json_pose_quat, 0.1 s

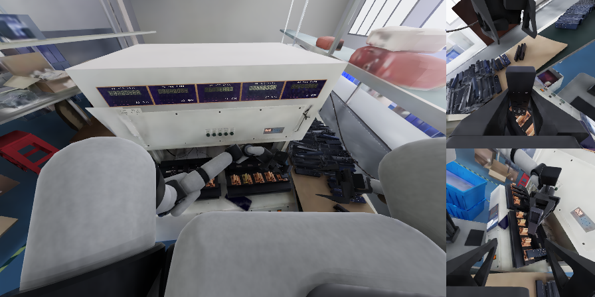R 310 -304 280, 29 87 -39, 89 -10 45, 88. L 389 -207 249, -34 -81 -48, -73 55 -40, 34. Base. Camera 65 60 715, 70 0 -72, 1 -100 0
{"right": {"position": [0.310, -0.304, 0.280], "rotation": [0.199, -0.535, -0.641, -0.513], "gripper": 0.088}, "left": {"position": [0.389, -0.207, 0.249], "rotation": [0.348, 0.292, -0.808, 0.375], "gripper": 0.034}, "base": [0.000, 0.000, 0.000]}

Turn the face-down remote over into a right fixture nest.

{"right": {"position": [0.311, -0.313, 0.266], "rotation": [0.161, -0.518, -0.717, -0.437], "gripper": 0.090}, "left": {"position": [0.404, -0.206, 0.232], "rotation": [0.274, 0.260, -0.870, 0.316], "gripper": 0.023}}
